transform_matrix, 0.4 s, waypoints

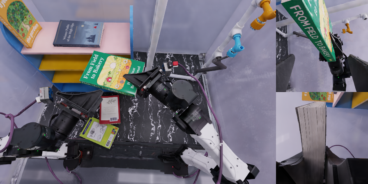R 232 -6 478, 64 77 2, 5 -1 -100, 23. L 155 90 477, 91 -41 3, -14 -23 96, 95. Camera -28 -41 903, 44 0 -90, 4 -100 2
right matrix: 0.767 0.046 0.640 0.232 -0.640 -0.012 0.768 -0.006 0.043 -0.999 0.020 0.478; gripper: 0.023
left matrix: 0.387 -0.141 0.911 0.155 0.882 -0.231 -0.411 0.090 0.268 0.963 0.035 0.477; gripper: 0.095

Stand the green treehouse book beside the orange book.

right matrix: 0.644 0.137 0.753 0.252 -0.765 0.137 0.629 -0.014 -0.017 -0.981 0.193 0.512; gripper: 0.000
left matrix: 0.346 -0.144 0.927 0.164 0.919 -0.147 -0.366 0.080 0.189 0.979 0.082 0.504; gripper: 0.096
